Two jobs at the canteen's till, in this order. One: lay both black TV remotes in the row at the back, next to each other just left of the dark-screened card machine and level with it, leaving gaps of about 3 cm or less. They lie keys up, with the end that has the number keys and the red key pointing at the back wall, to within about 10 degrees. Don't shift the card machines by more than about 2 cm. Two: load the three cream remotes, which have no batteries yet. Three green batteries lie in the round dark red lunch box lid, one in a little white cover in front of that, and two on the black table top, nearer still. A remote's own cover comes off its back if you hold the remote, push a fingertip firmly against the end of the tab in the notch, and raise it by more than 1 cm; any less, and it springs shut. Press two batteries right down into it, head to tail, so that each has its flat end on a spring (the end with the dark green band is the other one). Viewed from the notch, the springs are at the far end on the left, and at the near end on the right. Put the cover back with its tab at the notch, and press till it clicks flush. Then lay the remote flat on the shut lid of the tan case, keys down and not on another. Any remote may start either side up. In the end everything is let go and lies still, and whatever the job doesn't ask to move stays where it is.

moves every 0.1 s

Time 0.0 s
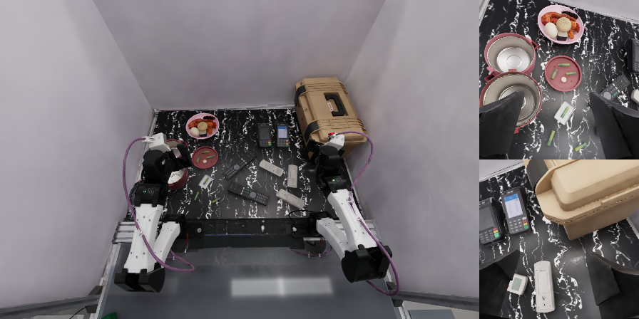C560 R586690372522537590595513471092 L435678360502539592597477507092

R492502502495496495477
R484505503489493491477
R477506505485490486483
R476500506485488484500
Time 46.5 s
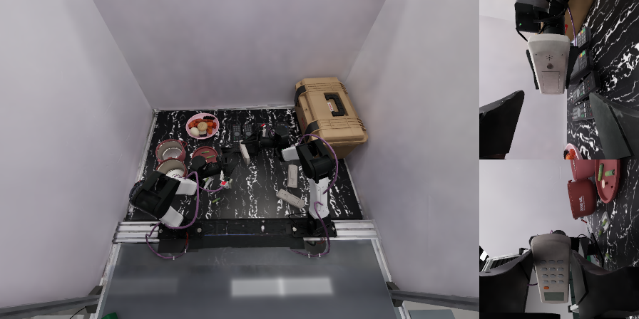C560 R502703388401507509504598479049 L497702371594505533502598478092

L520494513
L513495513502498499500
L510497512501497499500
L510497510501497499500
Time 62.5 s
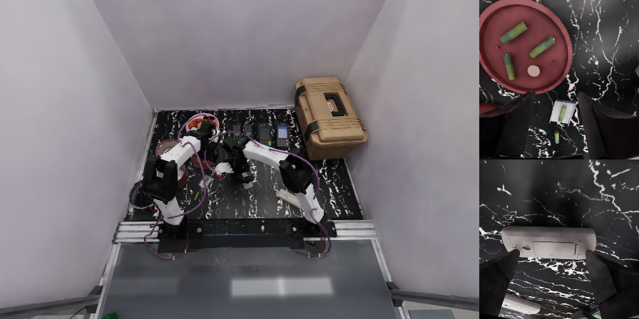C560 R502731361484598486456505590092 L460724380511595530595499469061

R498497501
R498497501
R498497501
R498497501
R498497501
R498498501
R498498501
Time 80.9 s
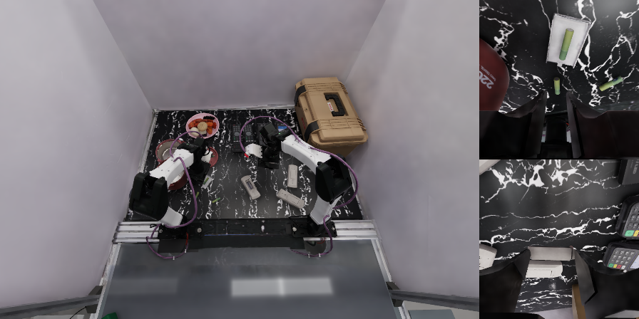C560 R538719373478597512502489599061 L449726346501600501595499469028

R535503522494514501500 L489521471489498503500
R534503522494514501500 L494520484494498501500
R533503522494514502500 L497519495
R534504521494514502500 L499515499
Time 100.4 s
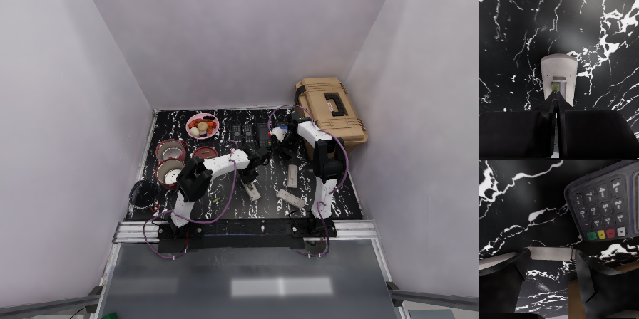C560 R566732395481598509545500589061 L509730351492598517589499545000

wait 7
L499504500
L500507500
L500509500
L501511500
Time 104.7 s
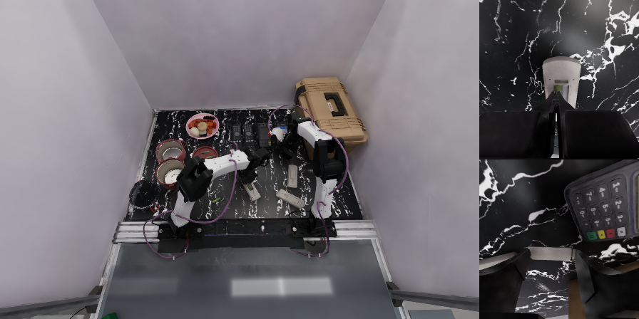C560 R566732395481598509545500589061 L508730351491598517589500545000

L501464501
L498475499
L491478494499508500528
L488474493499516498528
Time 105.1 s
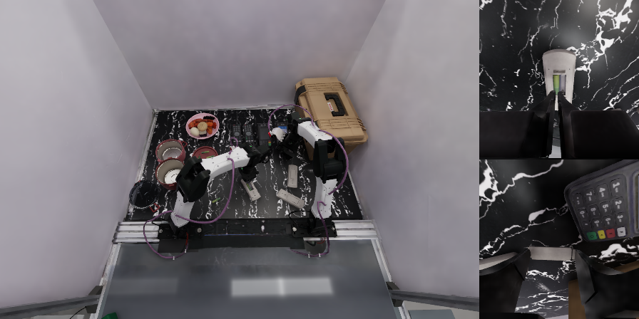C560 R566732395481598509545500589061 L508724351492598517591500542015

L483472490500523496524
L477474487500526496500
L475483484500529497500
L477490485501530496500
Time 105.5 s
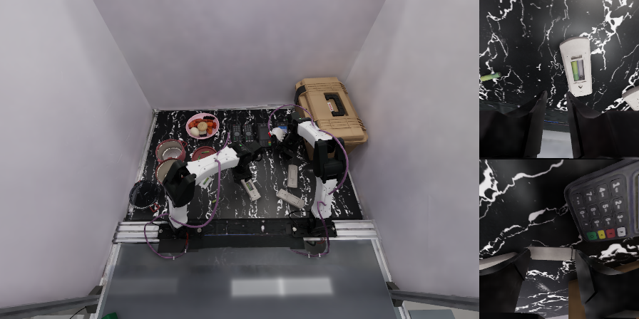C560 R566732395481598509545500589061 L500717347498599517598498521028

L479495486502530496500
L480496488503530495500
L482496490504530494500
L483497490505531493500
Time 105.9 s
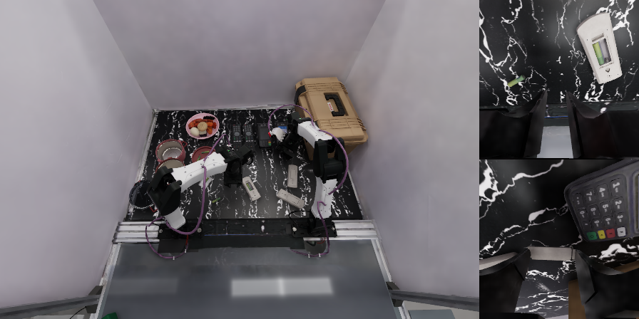C560 R566732395481598509545500589061 L491717342505598517600496494028

L483499490506531493500
L484500490506531493500
L484501491507531493500
L485502492507530493500
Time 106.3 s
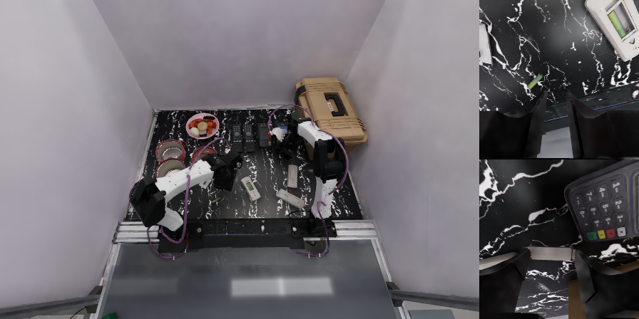C560 R566732395481598509545500589061 L482718337514597518594493467028

L485504492508530494500
L486505492509530494500
L486507492509531494500
L487508492510531493500
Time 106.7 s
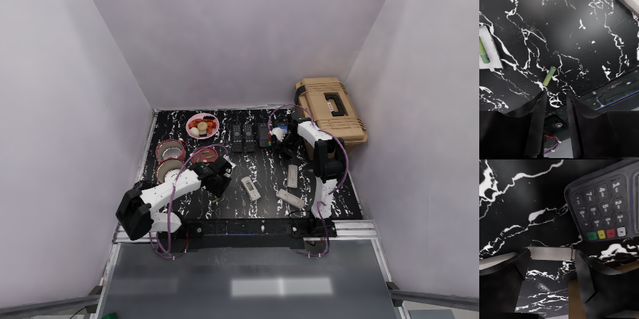C560 R566732395481598509545500589061 L474720333521596519582493443028

L488510494510530493500
L490511494511530493500
L495514497511529494500
L500515499510527494500
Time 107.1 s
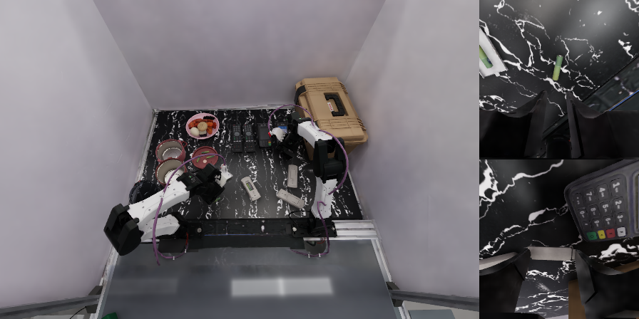C560 R566732395481598509545500589061 L468724329529594520566496425028

L504513501509523494500
L508511504507516494500
L510508505505510494500
L512507506504506495500
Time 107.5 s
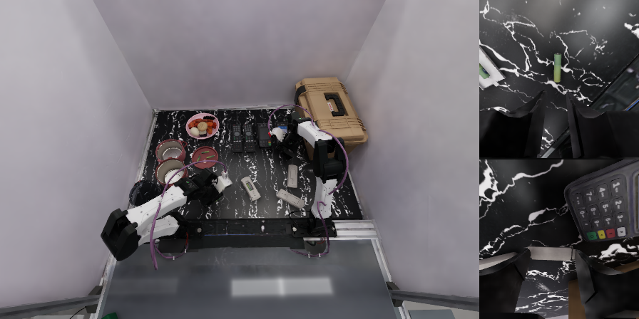C560 R566732395481598509545500589061 L466730328533592520552499415028

L511507506502504495500
L511507505502503496500
L511507504501502496500
L510506503501502496500
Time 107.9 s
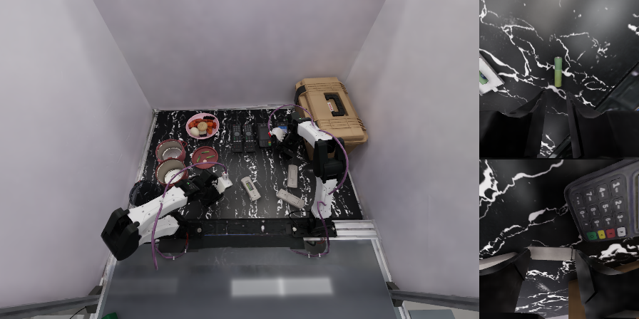C560 R566732395481598509545500589061 L467732329534592521551500414028

L510504503501502496500
L510501503501502496500
L510500503500502496500
L509499503500502497500
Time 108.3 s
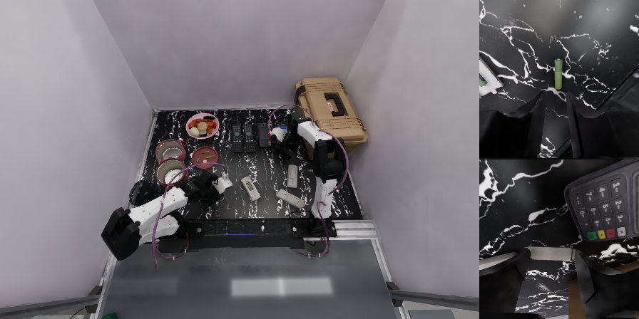C560 R566732395481598509545500589061 L467733329535591521551500414028

L509500502500502497500
L508499502500501497500
L506498502
L504498501
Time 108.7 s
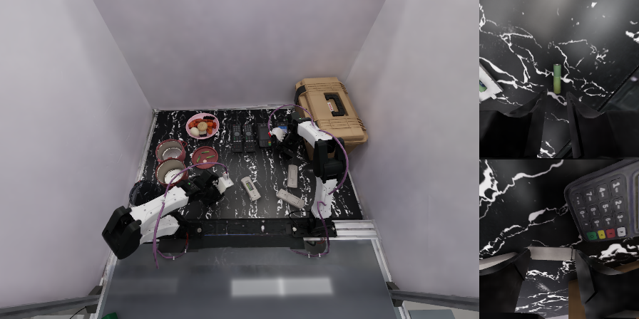C560 R566732395481598509545500589061 L469733330537591521550499413028

L502499500
hold
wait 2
L500503500
L500507500
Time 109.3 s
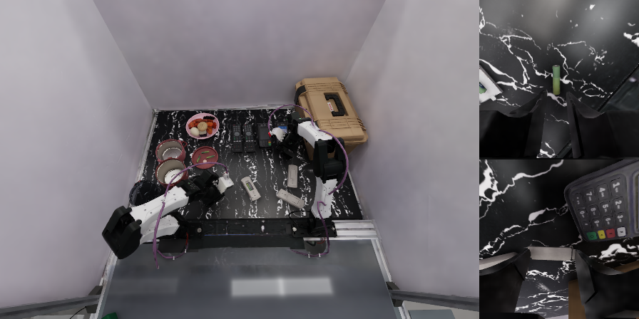C560 R566732395481598509545500589061 L469733330538590520550499413028

L500507500
L500509499
L499510499500501500500
L499509499
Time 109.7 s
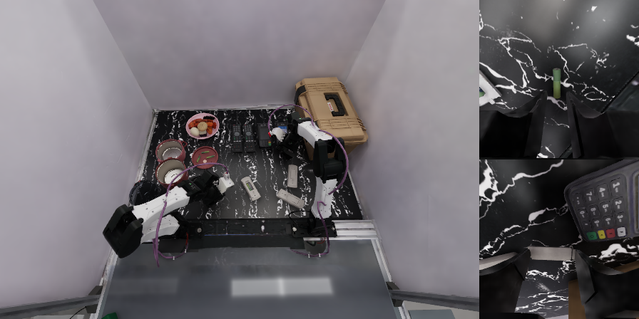C560 R566732395481598509545500589061 L469735330538590521550499413028

L499510499
L500510499
L500510500
L499508499
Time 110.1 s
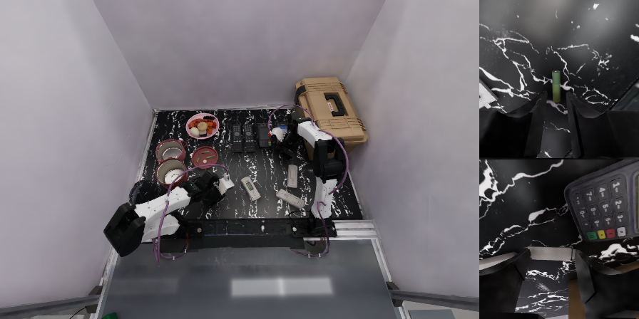C560 R566732395481598509545500589061 L469737330538590520550499413028

L499505500
L499503499
L498503498
L498503498500501501472
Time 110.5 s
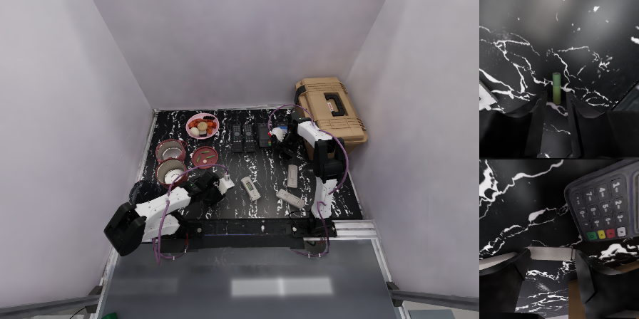C560 R566732395481598509545500589061 L470737330539590521549499413028

L498504498500501501472
L497503498500500501483
L497503498500500501492
L496503498500500501492
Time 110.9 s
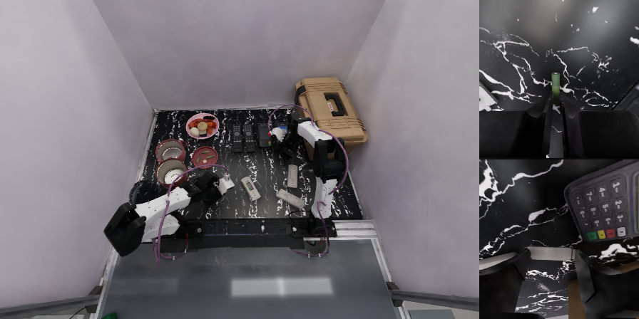C560 R566732395481598509545500589061 L470737330539590521549499413009

L497503498499500502492
L497503498
L497503498
L497503498
L497503498
L497503498
L497503498
L497503498
L497503498
L498494499499500501492
L500484499
L500476499
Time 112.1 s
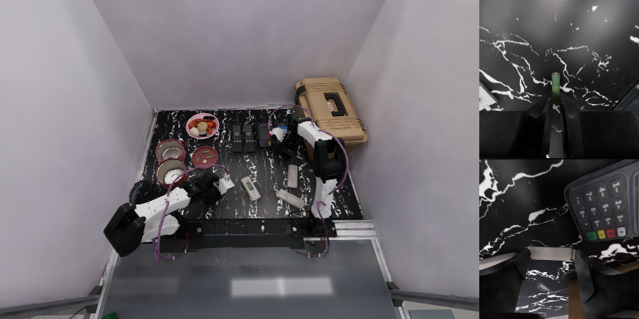C560 R566732395481598509545500589061 L469737330539590520549499413009

L500469500
L507462505498493499492
L510461506495485500492
L516465507491478501492
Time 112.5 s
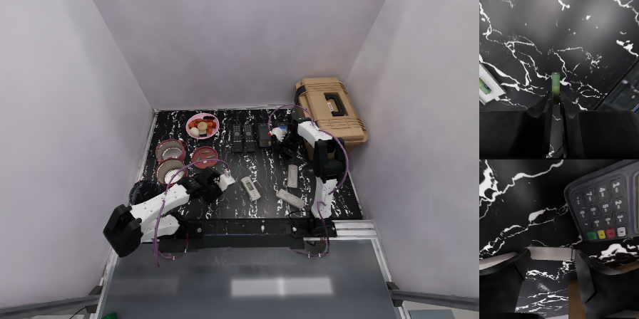C560 R566732395481598509545500589061 L472729331538590520552496415009

L519470508488473503492
L521476508488470504492
L522478510489468504492
L524479511490467503492
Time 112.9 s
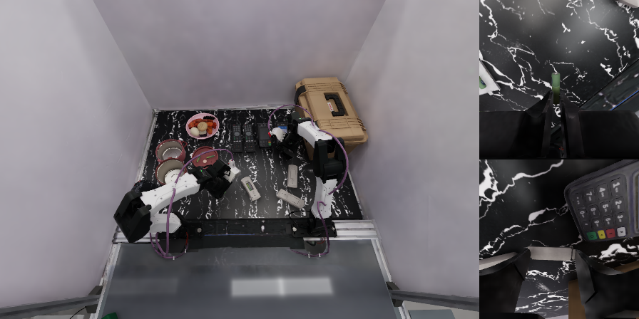C560 R566732395481598509545500589061 L478724333531594517568490427009

L525480512491467503492
L526481513492466503492
L526483512493466504492
L526484512493466504492
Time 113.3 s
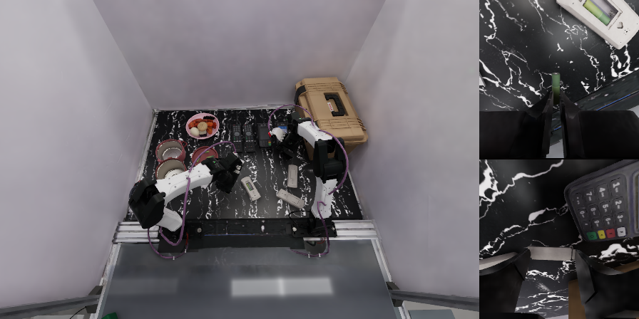C560 R566732395481598509545500589061 L487721336524596515585487449009

L526485513494466504492
L525486513495466505492
L525487513495466505492
L525488512496465505492
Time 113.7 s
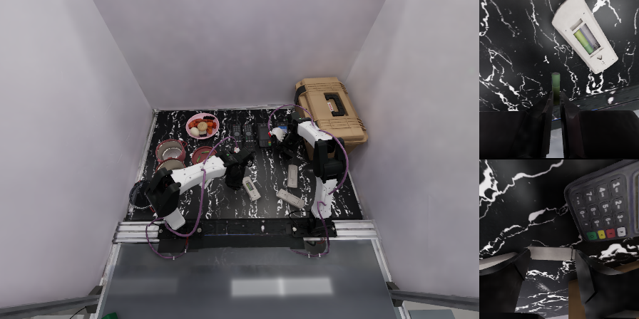C560 R566732395481598509545500589061 L497720340516598513597488478009

L524490512496465506492
L524492512497465506492
L523493512498466507492
L522497512499466507492
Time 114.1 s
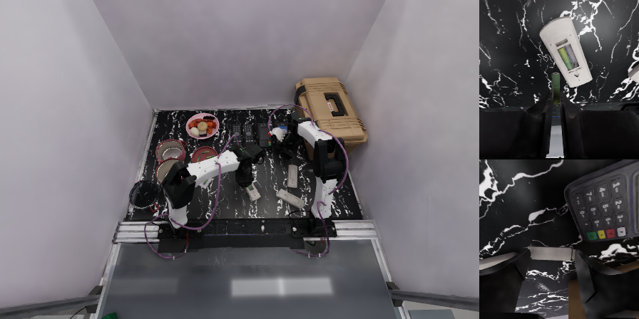C560 R566732395481598509545500589061 L507720344508599512599491506009

L521499512499466507492
L511498509500473506492
L506501507501475506492
L502503505501476507492
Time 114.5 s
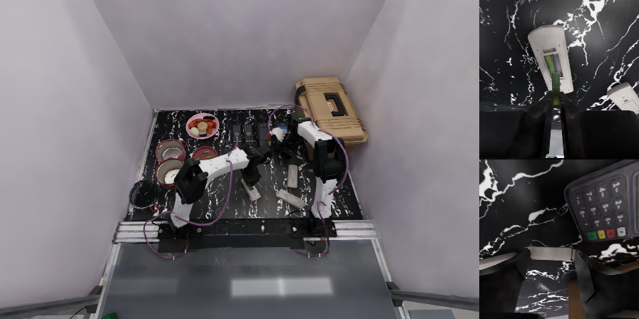C560 R566732395481598509545500589061 L513723346502599511596495529009

L504504506502477506492
L503506506502483505492
L498504505502488504492
L497501505503492503492
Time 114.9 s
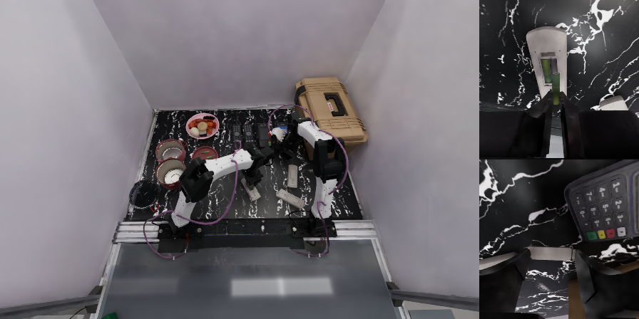C560 R566732395481598509545500589061 L515726346498599510591498541009

L496502505503494503492
L496505504503495503492
L495508503503496504492
L495507503503496504492
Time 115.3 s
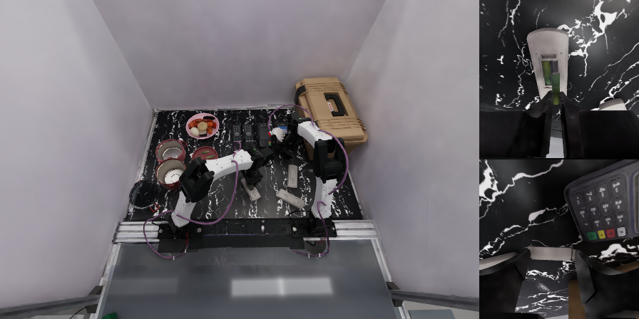C560 R566732395481598509545500589061 L515728346497599510590498543009

L496504504503497503492
L496501504503497503492
L496500504502497503492
L495499504502497503492
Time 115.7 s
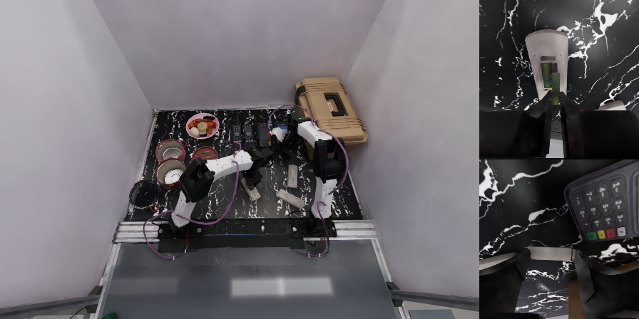C560 R566732395481598509545500589061 L515729346497599510590498543009

L495499503502497504492
L496499503502497503492
L497499503502498502492
L498497501
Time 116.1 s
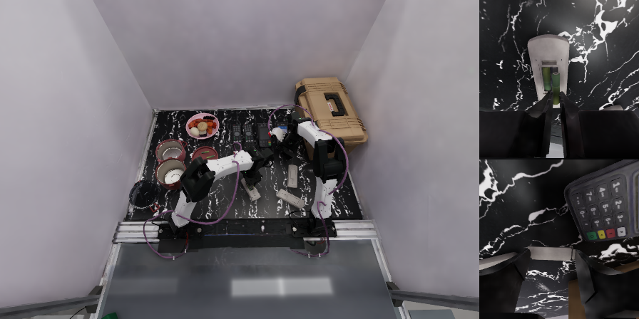C560 R566732395481598509545500589061 L514729347495599512589499545009

L499497500
L499497499
L500497499
L501497500
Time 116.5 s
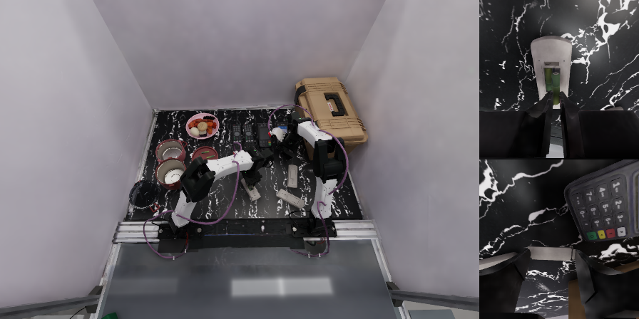C560 R566732395481598509545500589061 L513729347494599512589500545009

L502497500
L502497500
L502498500
hold
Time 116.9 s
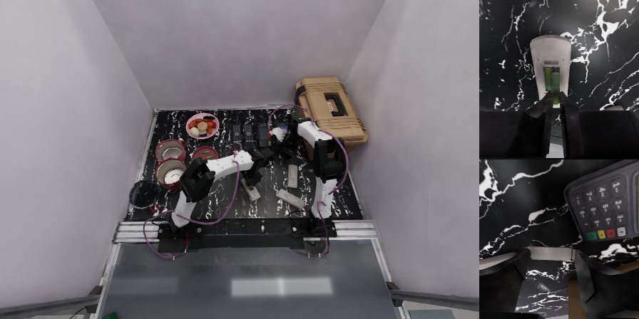C560 R566732395481598509545500589061 L514729347494599513589500545009

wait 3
L501501500
L501503500
L502505499
L502507499
L502510499
L502513499
L500512499
L499512499
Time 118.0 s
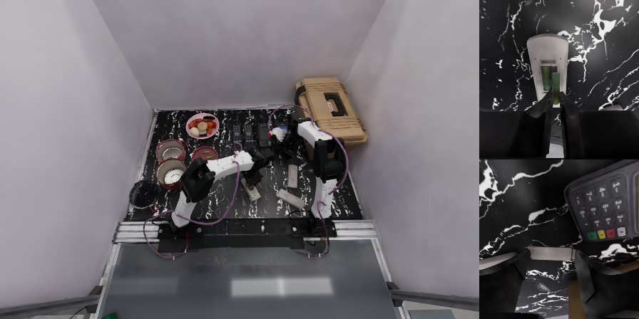C560 R566732395481598509545500589061 L514729347495599513589498545009

L497512499
L496512501
L494512502
L493512503
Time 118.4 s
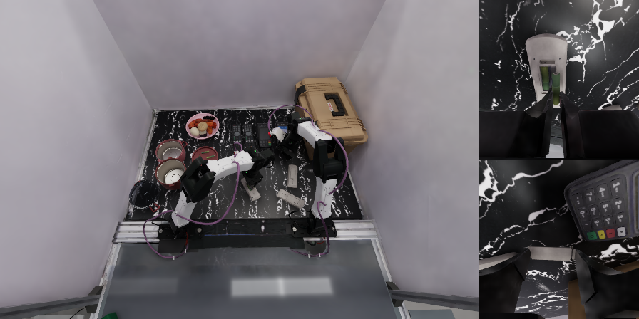C560 R566732395481598509545500589061 L515729347495599513589498545009

L494512501
L494512501
L494511501
L494511501
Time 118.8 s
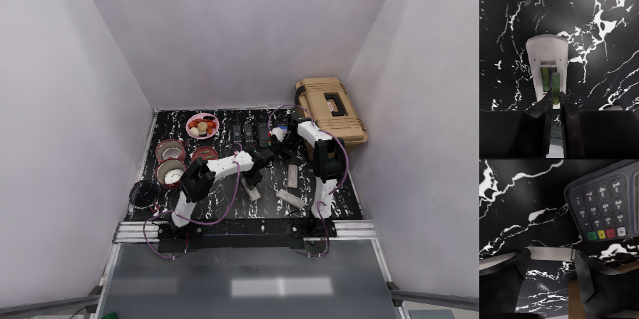C560 R566732395481598509545500589061 L515730347495599513589498545009

L495510501
L495510501
L495509502
L497506502
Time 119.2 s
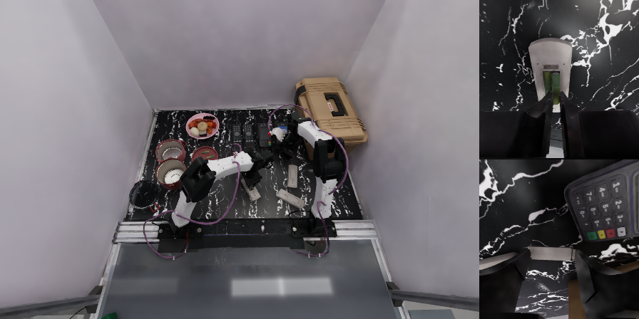C560 R566732395481598509545500589061 L513731347494599513589499545009

L499504501
L500503500
L500502499
L500502499
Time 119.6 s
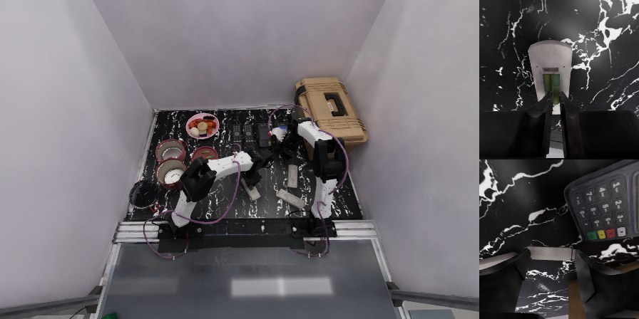C560 R566732395481598509545500589061 L513732348494599513589499545009

hold
hold
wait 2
L500499499499500500514
L500499499499500500509
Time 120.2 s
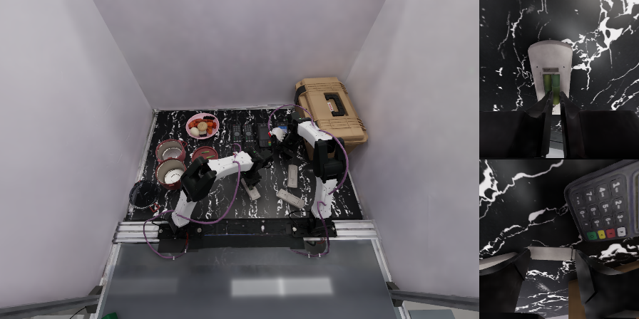C560 R566732395481598509545500589061 L513732348494599513589499545014

L500500499500500500508
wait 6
L502487501502500497500
L504475502504500494500
L504475502504500494500
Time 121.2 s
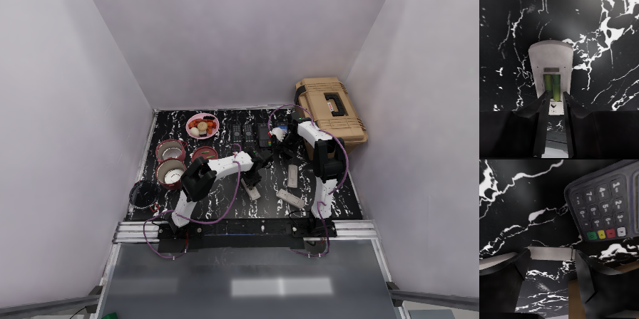C560 R566733395481598509545500589061 L513732348495599513589499545018

L504476502504500494500
L503479497504500499500
L502484493504500504500
L501486493504499505500
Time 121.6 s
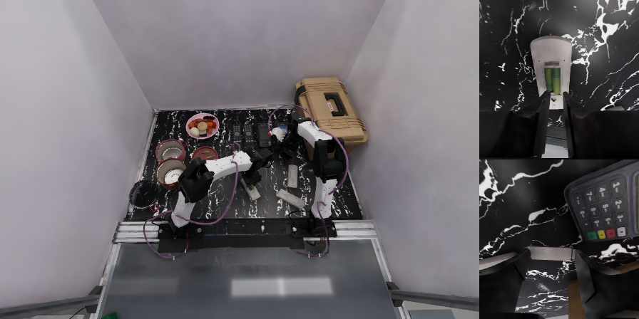C560 R566733395481598509545500589061 L513729347495599514590498544018

L502486497505499504500
L500490501504498503500
L499495504503497502482
L500498504503497501482
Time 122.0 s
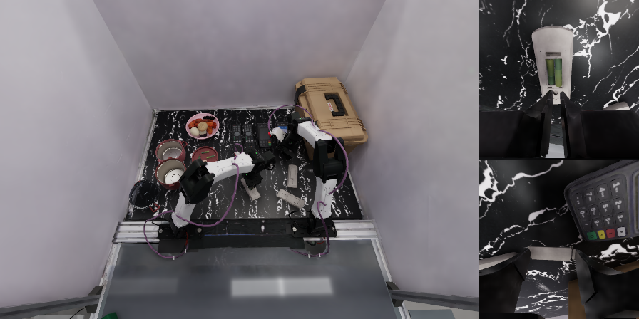C560 R566733395481598509545500589061 L514728345493599515590500543005

L501499504503498501490
L501502504503498501500
L501505505503498501500
L501506505503498501500
L500505504503498501500
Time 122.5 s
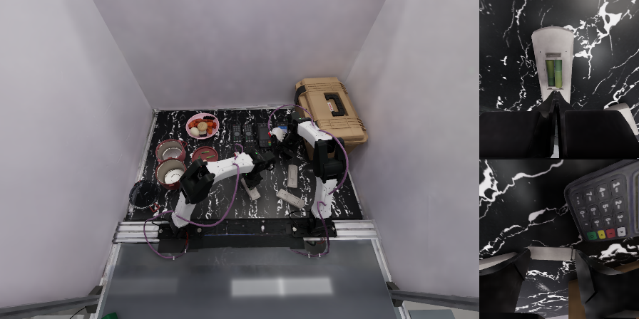C560 R566733395481598509545500589061 L514729345493599515590500543000

L500504504503498501500
L500502504503498501500
L500501504503498501500
L500501504503498501500
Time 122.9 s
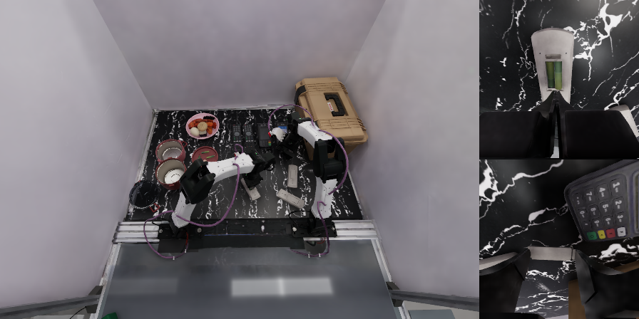C560 R566733395481598509545500589061 L514729345493598516590500543000

L500501503503498501500
L500501502
hold
hold
